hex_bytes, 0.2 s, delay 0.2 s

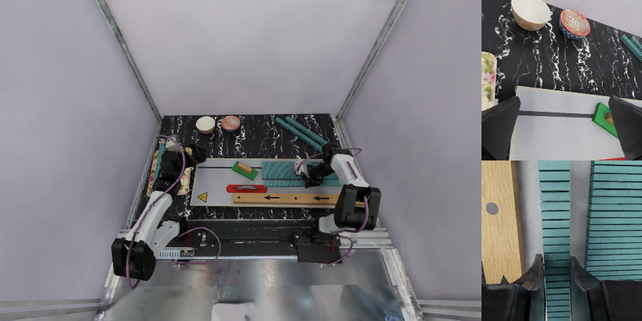R 292 876 440, -52 85 7, 0 -7 100, 27. L -228 758 541, 16 24 96, 90 -43 -5, 100. Camera 979, -2 84 54, 100 2 0

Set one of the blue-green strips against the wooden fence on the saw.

7FB80280980980480AE2280080080080080080000E
